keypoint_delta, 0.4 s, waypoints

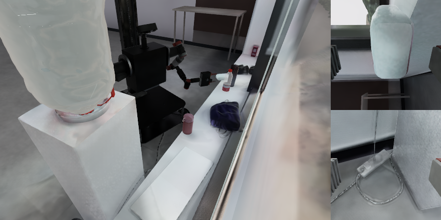R -262 849 826, 50 62 -60, -76 -1 -64, 70. L 499 818 1624, 95 3 31, -3 100 0, 70. Camera 1239, 0 60 80, 100 0 0

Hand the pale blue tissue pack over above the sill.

R500500500500500500500500500 L543514504490493532484493532
